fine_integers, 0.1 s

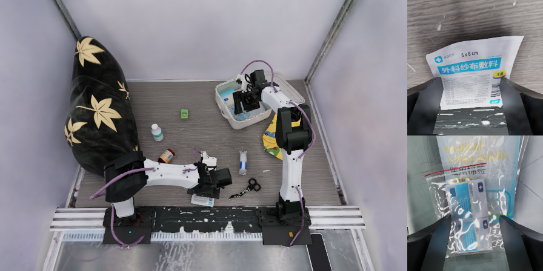R 496 -178 56, 39 38 -84, 42 -88 -20, 66. L 100 10 20, 33 0 -95, -14 -99 -5, 74. Camera -178 -10 947, 51 2 -86, 0 -100 -2
49554,-17814,5577,-26929,-5326,-6810,6581,10033,1033,1974,-30675,2215,-5135,7439

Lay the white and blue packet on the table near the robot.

51100,-17043,6333,-26650,-5851,-7798,2542,11476,-1041,1876,-30941,1708,-5893,3425
